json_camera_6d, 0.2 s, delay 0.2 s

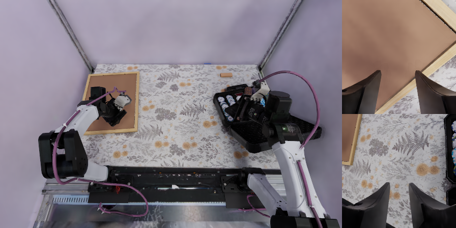R 249 -20 717, -44 -43 79, 86 4 50, 30. L -293 20 902, 23 8 97, 67 71 -22, 52. Camera 854, -2 -51 -86
{"right": {"position": [0.249, -0.020, 0.717], "rotation": [0.250, -0.904, -0.347, 0.862, 0.045, 0.504], "gripper": 0.030}, "left": {"position": [-0.293, 0.020, 0.902], "rotation": [0.709, -0.698, -0.106, 0.668, 0.712, -0.216], "gripper": 0.052}}

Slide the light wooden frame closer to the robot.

{"right": {"position": [0.341, 0.075, 0.692], "rotation": [0.021, -0.984, -0.175, 0.998, 0.009, 0.069], "gripper": 0.000}, "left": {"position": [-0.291, 0.070, 0.886], "rotation": [0.893, -0.281, -0.353, 0.064, 0.853, -0.518], "gripper": 0.046}}
